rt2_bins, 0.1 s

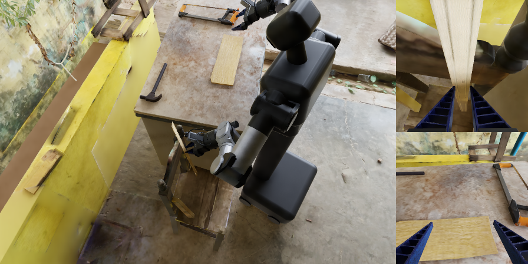R 440 -307 201, 79 24 -57, 30 -95 1, 103. L 311 374 -71, 67 41 -62, 50 -87 -3, 27. Camera -109 811 1204, 29 -38 -88, -83 -56 -4

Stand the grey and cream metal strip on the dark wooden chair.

0 128 128 128 128 128 128 0 130 129 126 128 128 128 255
